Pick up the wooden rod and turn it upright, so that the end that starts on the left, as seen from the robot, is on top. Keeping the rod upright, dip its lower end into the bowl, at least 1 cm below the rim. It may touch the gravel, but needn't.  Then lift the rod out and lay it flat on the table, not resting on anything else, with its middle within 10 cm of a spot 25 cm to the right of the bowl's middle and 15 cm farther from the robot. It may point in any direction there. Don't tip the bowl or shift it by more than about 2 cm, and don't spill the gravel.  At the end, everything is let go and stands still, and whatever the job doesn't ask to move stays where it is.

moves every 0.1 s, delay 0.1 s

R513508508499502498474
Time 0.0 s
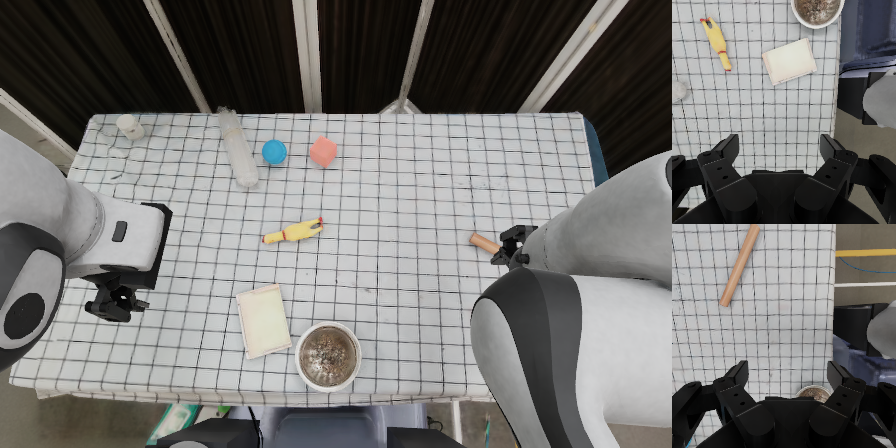C569 R559633273501600501493501400085e549549154 L433631281498600501493501400085e425549162

R526517517499503496474
R543531528498507493477
R556543536496509491488
R561553540494512488500
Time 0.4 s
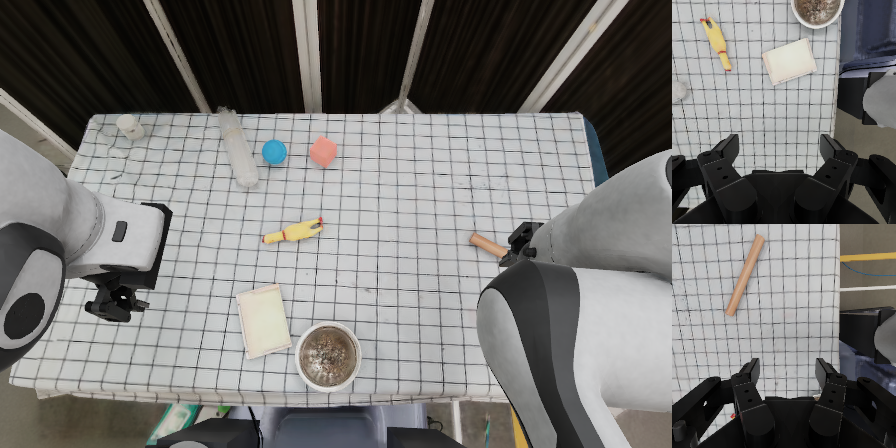C569 R566636277505600502490503401060e549547159 L433631281498600501493501400085e425549162

R562557542492514486500
R559560544492515485500
R557562545492516484500
R554565544492517483500
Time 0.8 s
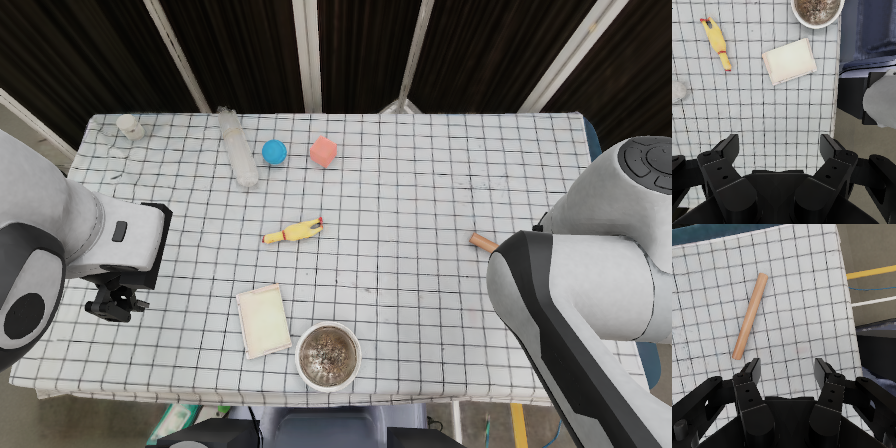C569 R585650285519598495477500403059e550541181 L433631281498600501493501400085e425549162

R552567544492518483500
R549570542493518483500
R547572541493518483500
R539567536495515485500
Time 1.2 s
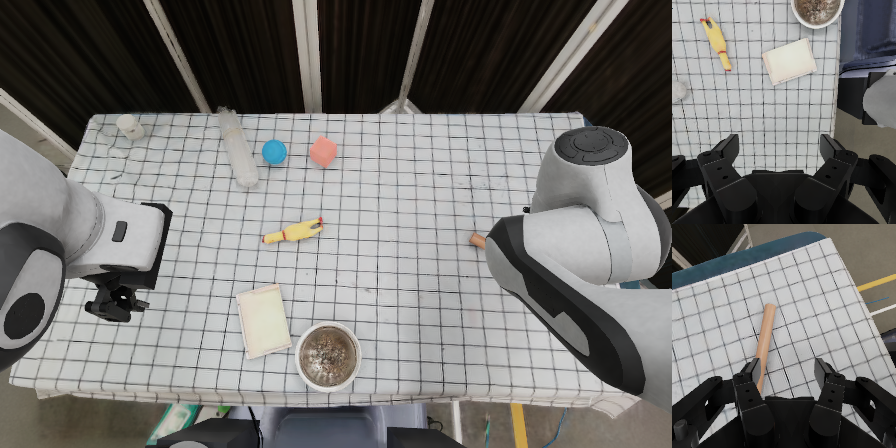C569 R600668294534593484460498408059e557542208 L433631281498600501493501400085e425549162

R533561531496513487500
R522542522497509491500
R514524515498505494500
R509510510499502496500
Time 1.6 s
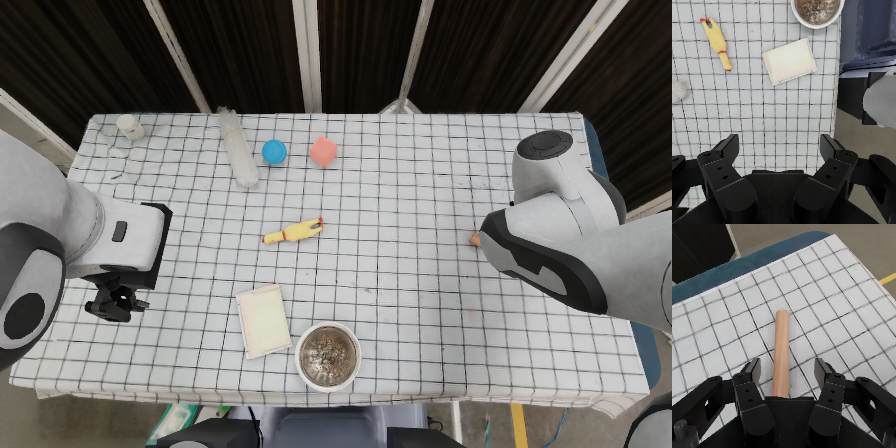C569 R609684301541588475449499414059e563550228 L433631281498600501493501400085e425549162

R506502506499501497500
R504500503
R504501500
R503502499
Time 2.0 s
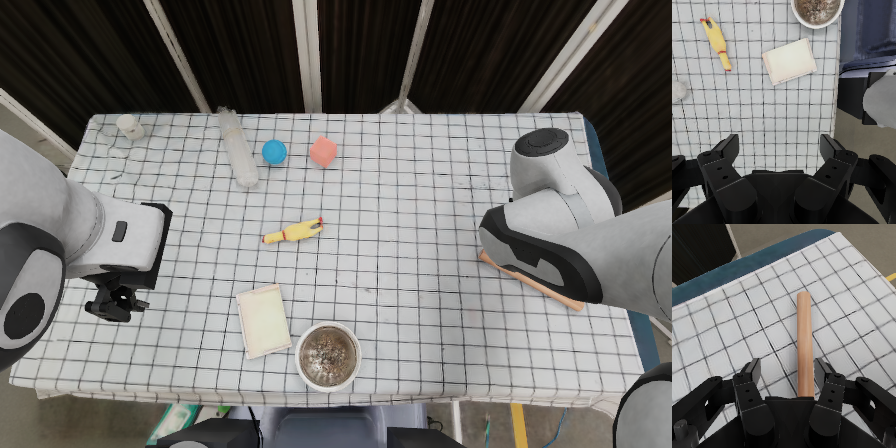C569 R610685303542587475448500414059e564552231 L433631281498600501493501400085e425549162

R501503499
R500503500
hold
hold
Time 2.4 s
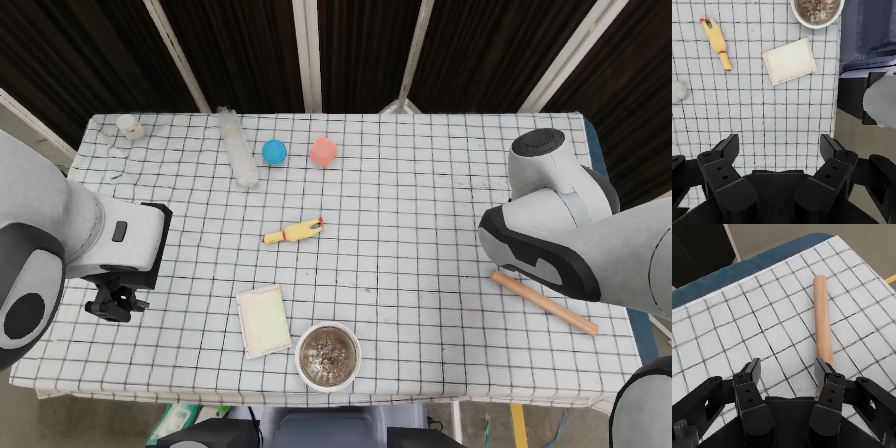C569 R611685303543587474448500415059e564552232 L433631281498600501493501400085e425549162

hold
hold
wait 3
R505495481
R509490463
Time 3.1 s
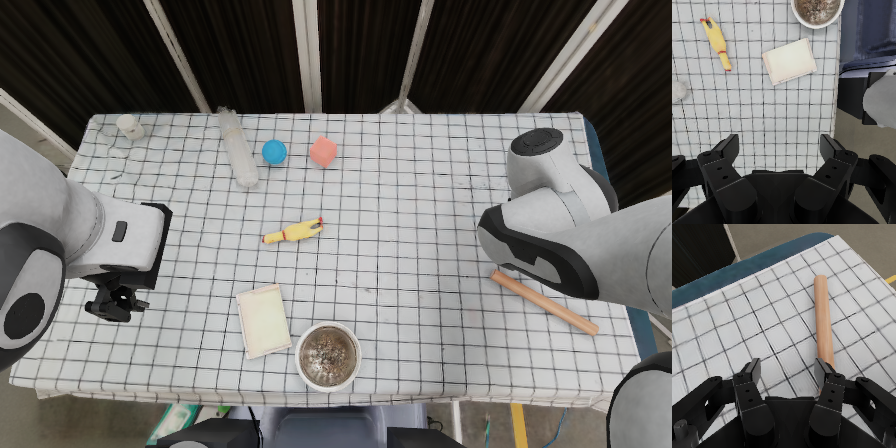C569 R611685303543586474448500415059e564552232 L433631281498600501493501400085e425549162

R514497441500501501500
R515504426501502501500
R509520439503501502500
R502534456504501503500
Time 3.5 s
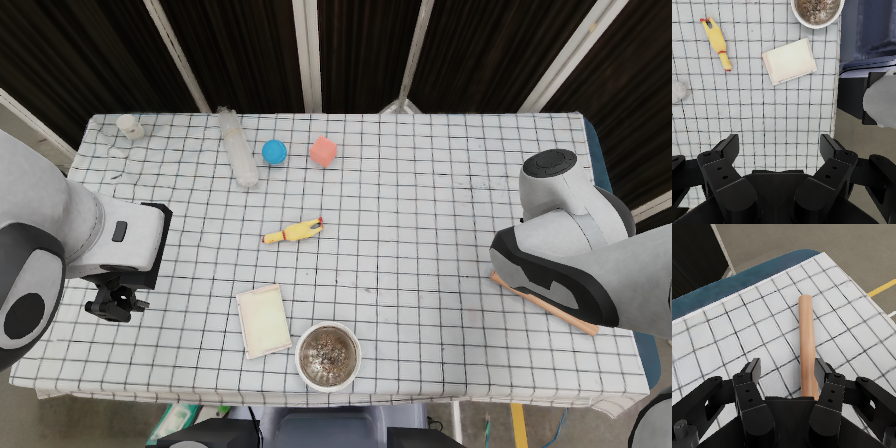C569 R616686289544585470446498416059e565550228 L433631281498600501493501400085e425549162

R496537476504500503500
R493537490503500503500
R494534498503500503500
R495531501503500502500
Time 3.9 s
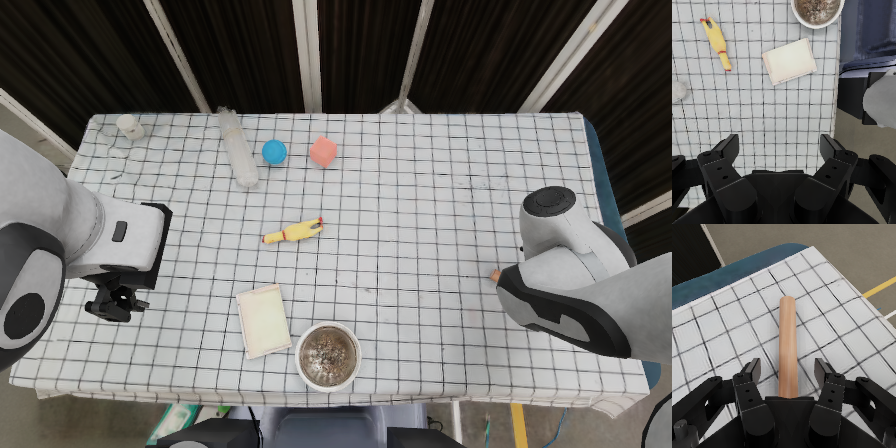C569 R616695281544585471446499416059e566550228 L433631281498600501493501400085e425549162

R497522502503500502500
R499514503503500502500
R499508504503499502500
R499504504503499502500
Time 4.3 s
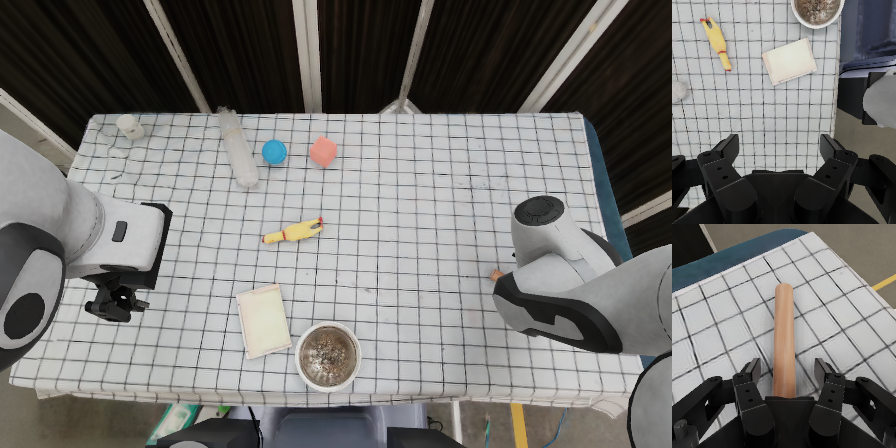C569 R616701280543585471446499416059e568553232 L433631281498600501493501400085e425549162

R498504504503500502500
R498504503503500502500
R498504502
R499503500
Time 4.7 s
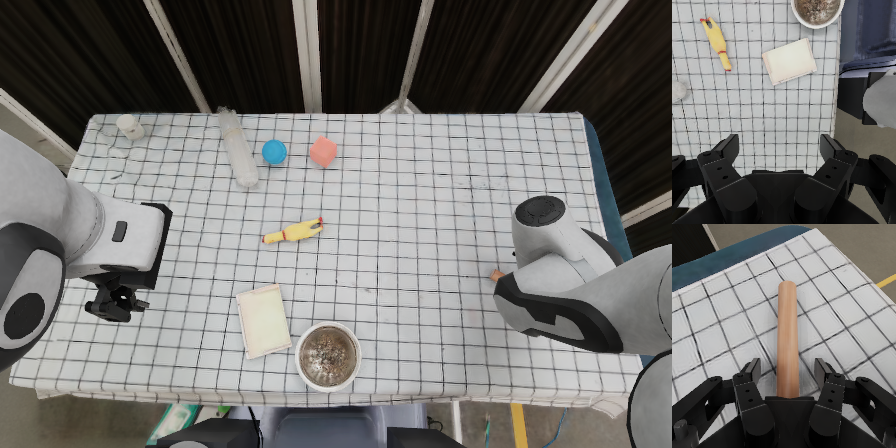C569 R616701281543586472446500416059e568553232 L433631281498600501493501400085e425549162

R499502499
R500501498
R499500498
R499500498
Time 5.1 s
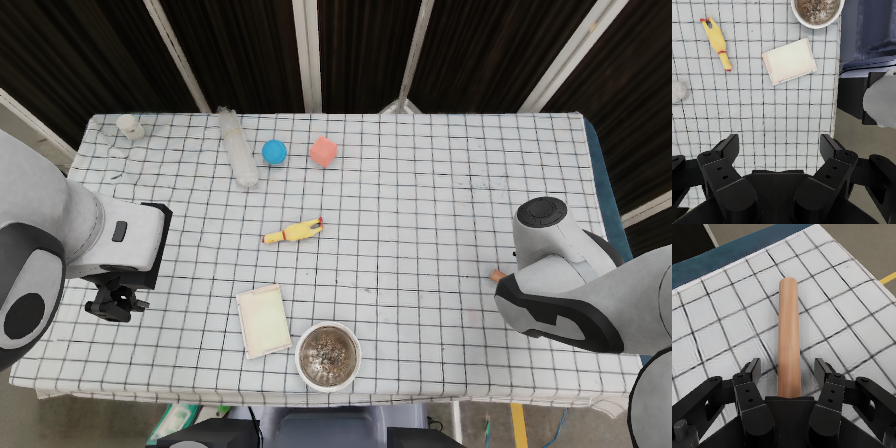C569 R616702281542587473446500416059e568553232 L433631281498600501493501400085e425549162

R498500498
R498500499
hold
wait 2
R499499500500500500460
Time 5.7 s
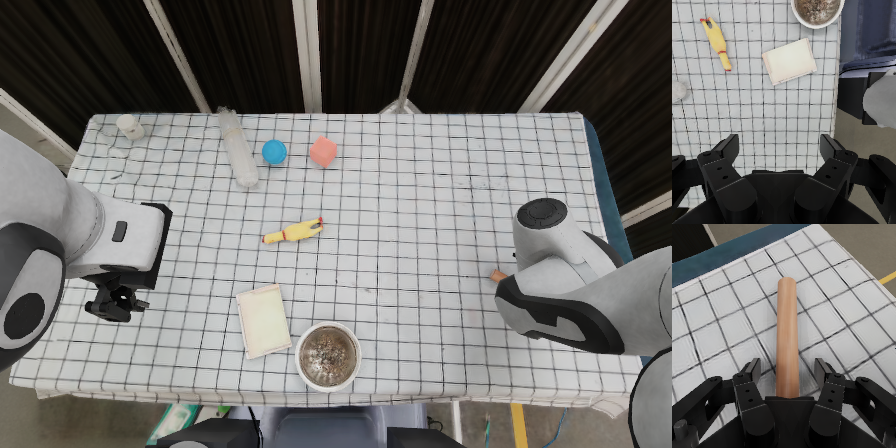C569 R616702281542587473446500416059e568553232 L433631281498600501493501400085e425549162

R500500500500500500460
R500499500500500500460
R500499499500500500460
R500499499500500500465
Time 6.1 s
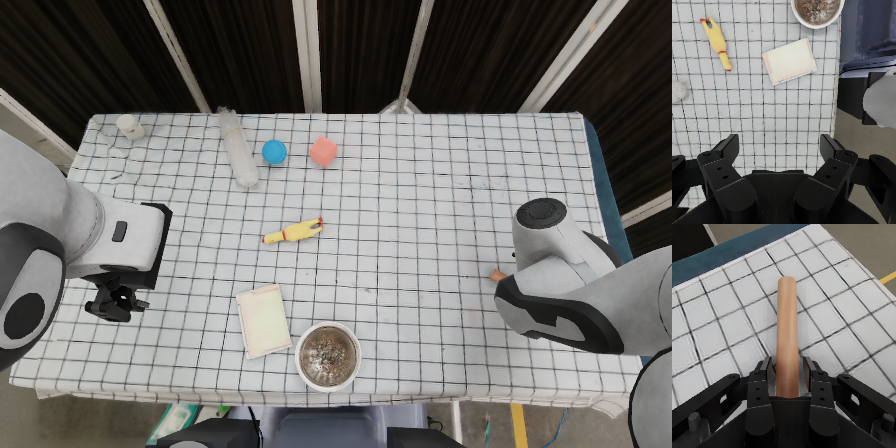C569 R615702281542587473446500416035e568553232 L433631281498600501493501400085e425549162

R500500500500500500475
R501479499500500501475
R501459499501500502475
R491435496505498511490
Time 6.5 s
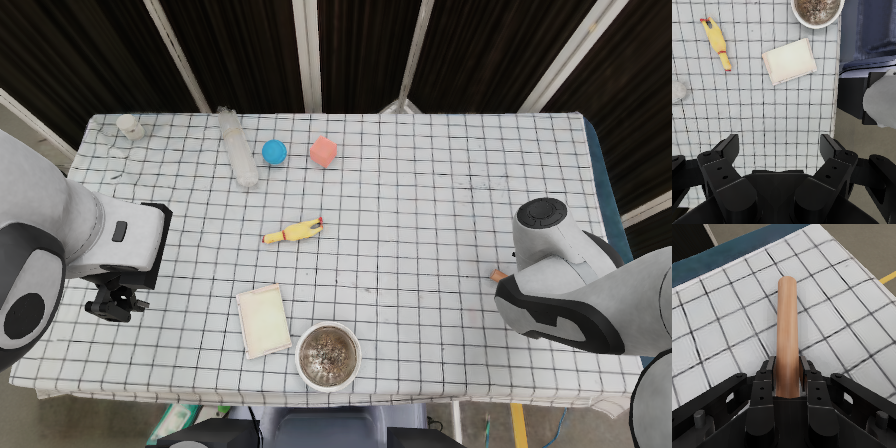C569 R616701281542587474446501416025e568552230 L433631281498600501493501400085e425549162

R481416492509496519490
R458416482512491525490
R439422474514486527490
R420438468514483528490
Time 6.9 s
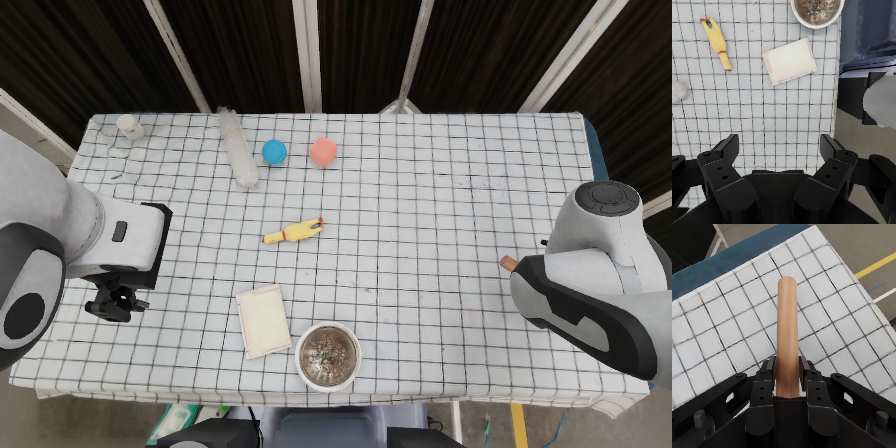C569 R612685283529594481447499415025e564545216 L433631281498600501493501400085e425549162

R408452465514481529490
R402462465512480529490
R400467466510479529490
R400470468509479530490
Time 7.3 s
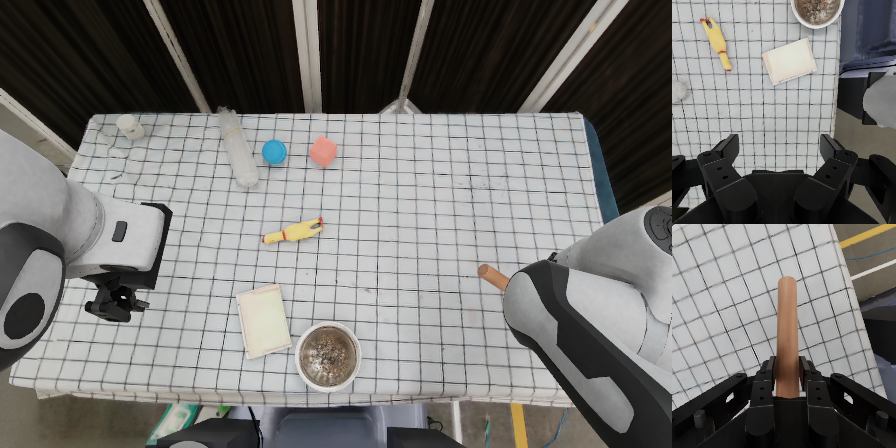C569 R587668276501600499462499408025e553541185 L433631281498600501493501400085e425549162

R399472470509479531490
R398475471508478532490
R397477471507478532490
R397479471505478533490
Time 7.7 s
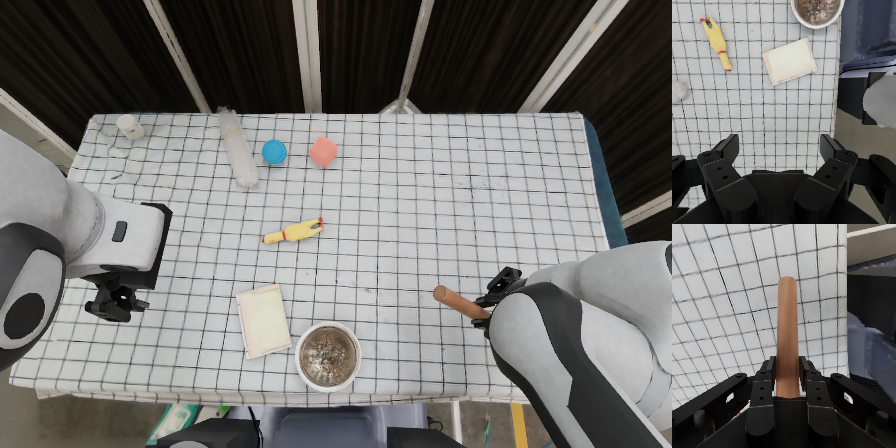C569 R559662269474596504480499402025e554544165 L433631281498600501493501400085e425549162

R397481472504478533490
R397485472502479534490
R398487472500479534490
R399491472498479535490
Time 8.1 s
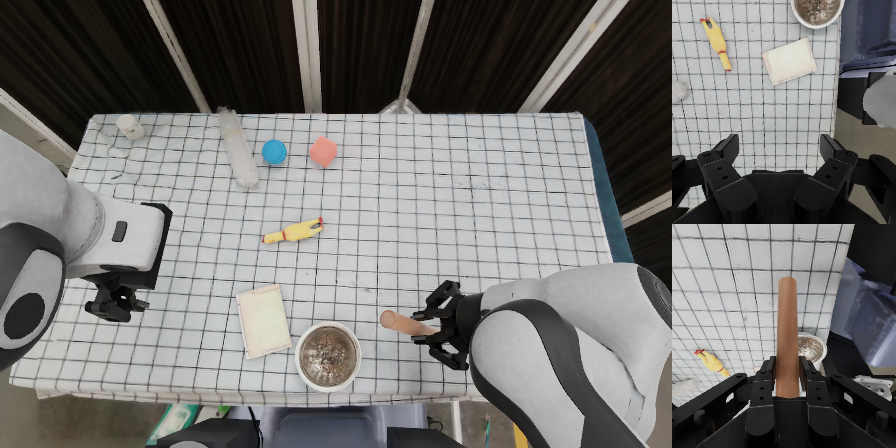C569 R534659264450587501496499400025e562548157 L433631281498600501493501400085e425549162

R401494473496479536490
R419498479495482534490e506480577
R438502485494485530490e487479583
R464501497496491521490
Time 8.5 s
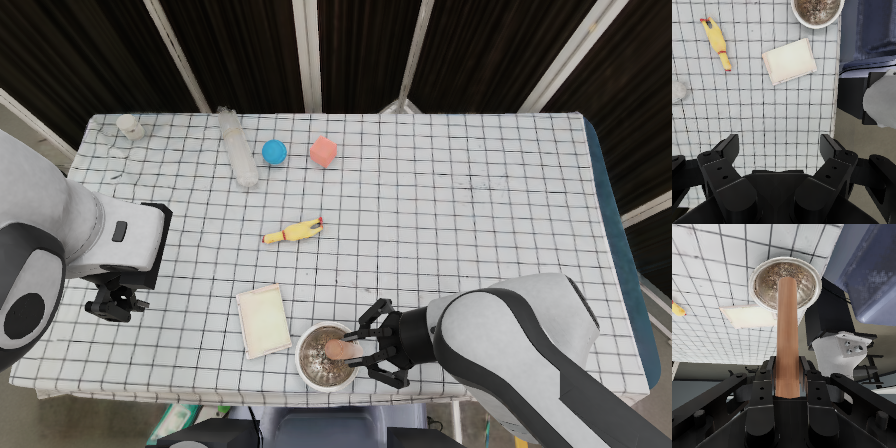C569 R503657254423562487517500401025e573546170 L433631281498600501493501400085e425549162

R481499506498495513490
R489496510500497508490
R490491509501497506490
R489490507501498506490
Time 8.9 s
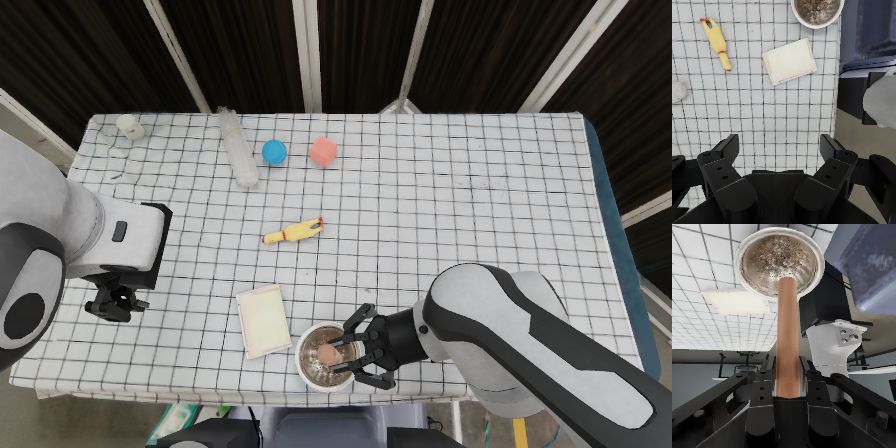C569 R499660253418554481521498402025e570543181 L433631281498600501493501400085e425549162

R489490505501498506490
R492493503501498505490
R495497502500499503490
R498499501
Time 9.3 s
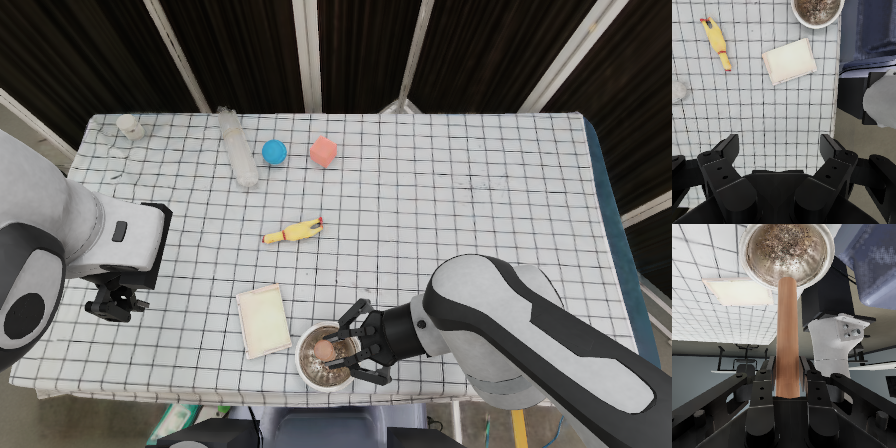C569 R496657254416551481523500403025e570542183 L433631281498600501493501400085e425549162

hold
hold
hold
hold
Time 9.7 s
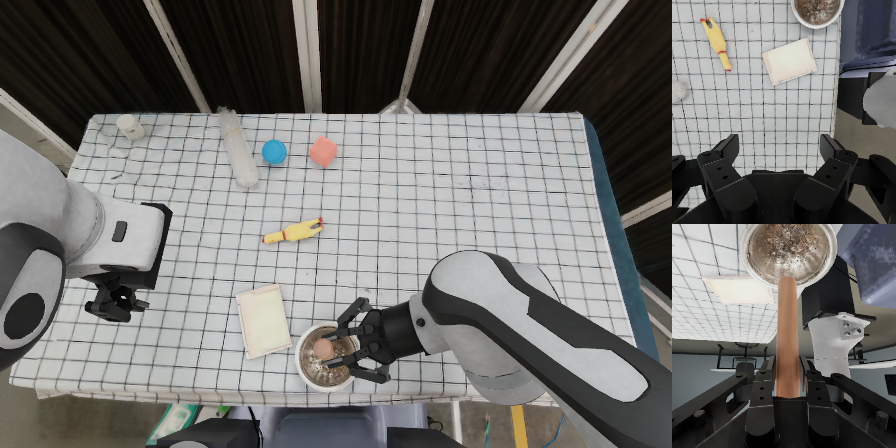C569 R496658255416550480523500403025e569542185 L433631281498600501493501400085e425549162

hold
R501511499
R501522499
R502534499
R502543498
R503543499
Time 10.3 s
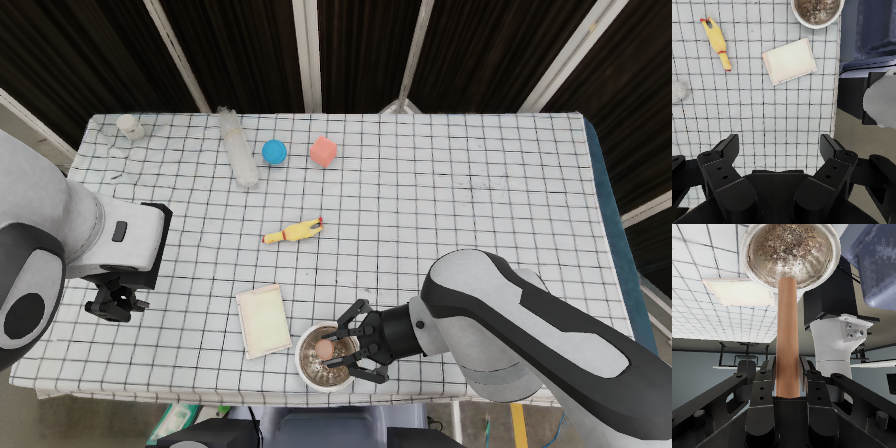C569 R496660255414548481522501402025e567542188 L433631281498600501493501400085e425549162

R503540500500498497490
R502530502
R501522503
R500513502
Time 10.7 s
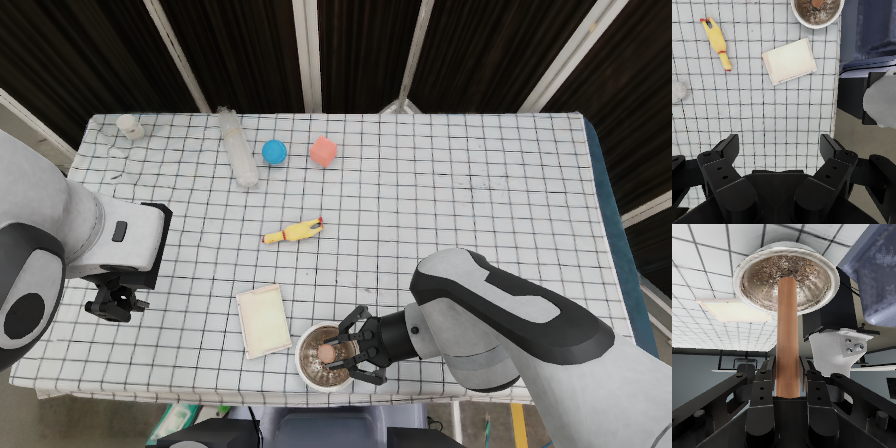C569 R496672254415550481522501403025e559541200 L433631281498600501493501400085e425549162

R500508502
R500503501
R500500500
R500481499
